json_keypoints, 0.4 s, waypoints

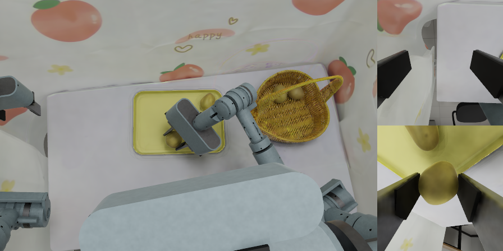R 328 16 88, 2 41 -91, -84 -48 -24, 50. L 458 412 212, -2 1 -100, -4 -100 -1, 88. Camera 146 7 1058, 22 -4 -98, -19 -98 0
{"right": {"points": [326.3, -33.5, 197.2, 357.9, 33.1, 96.2, 298.7, -0.9, 79.7]}, "left": {"points": [460.5, 410.9, 332.2, 455.6, 358.4, 211.7, 459.9, 465.9, 212.7]}}

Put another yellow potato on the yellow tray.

{"right": {"points": [356.2, 44.4, 163.5, 379.7, 110.8, 61.2, 331.2, 72.2, 45.0]}, "left": {"points": [458.5, 410.9, 330.0, 453.5, 358.5, 209.5, 458.0, 466.0, 210.6]}}
